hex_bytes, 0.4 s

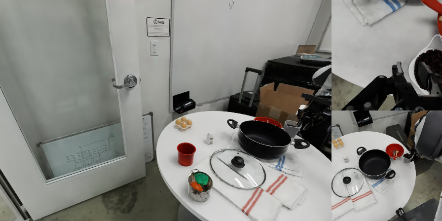R 796 501 785, -45 87 -19, -36 2 93, 26. Camera 595, 1 46 89, 100 -2 0

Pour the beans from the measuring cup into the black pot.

8038017F6800800800AF9
